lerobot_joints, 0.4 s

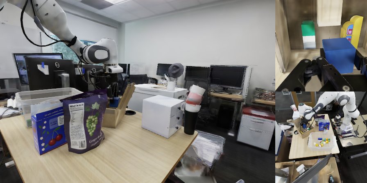R joints 22 30 -27 -101 18 133 51, 683 -30 126, 10 -3 -100, 89 46 7, 53. Camera 126 -591 351, 80 56 -21, 58 -82 4
{"j1.pos": 22.1, "j2.pos": 30.1, "j3.pos": -27.4, "j4.pos": -101.2, "j5.pos": 17.7, "j6.pos": 133.5, "j7.pos": 50.6, "grip.pos": 60}

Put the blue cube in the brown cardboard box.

{"j1.pos": 20.7, "j2.pos": 34.8, "j3.pos": -25.4, "j4.pos": -102.2, "j5.pos": 20.4, "j6.pos": 138.9, "j7.pos": 48.9, "grip.pos": 14}
